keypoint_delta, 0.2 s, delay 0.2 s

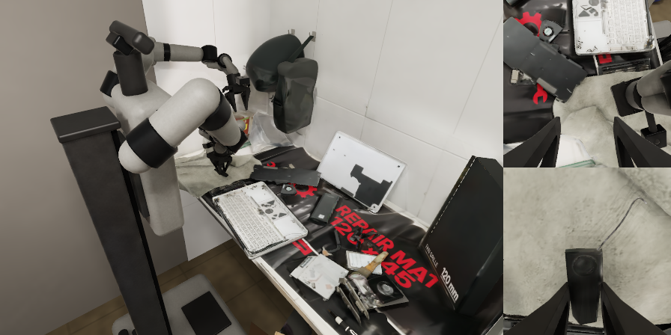R -129 759 1084, -1 100 1, 76 0 65, 25. L -44 502 1154, 22 85 -48, -91 0 -41, 44. Camera 802, 0 56 83, 100 0 0

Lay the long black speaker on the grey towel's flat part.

R499509500512501511489500491 L500500500496500498504500502
